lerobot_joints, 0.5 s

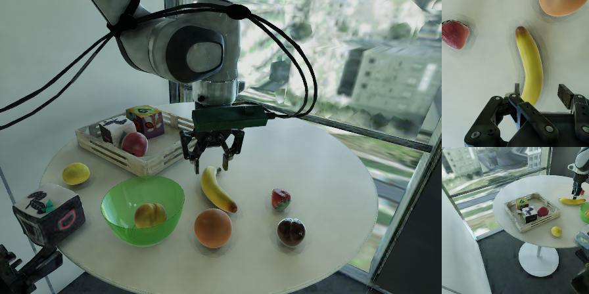R joints -9 27 -2 -117 1 143 -60, 588 -102 73, 0 0 -100, -77 64 0, 65. Camera 153 -404 430, 73 47 -49, 56 -83 4
{"j1.pos": -8.5, "j2.pos": 26.5, "j3.pos": -1.7, "j4.pos": -116.9, "j5.pos": 1.0, "j6.pos": 142.8, "j7.pos": -59.7, "grip.pos": 73}

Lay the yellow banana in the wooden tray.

{"j1.pos": -8.0, "j2.pos": 31.5, "j3.pos": -1.8, "j4.pos": -115.3, "j5.pos": 1.7, "j6.pos": 146.2, "j7.pos": -58.2, "grip.pos": 74}
